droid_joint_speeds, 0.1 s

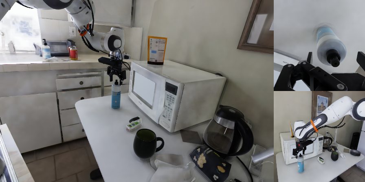R joints 17 41 -1 -85 0 128 11, 690 202 186, 1 0 -100, -9 100 0, 88. Camera 69 -517 526, 71 60 -38, 67 -74 9

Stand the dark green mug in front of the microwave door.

[-0.07, -0.24, 0.00, -0.20, 0.01, -0.03, -0.08, 0.00]
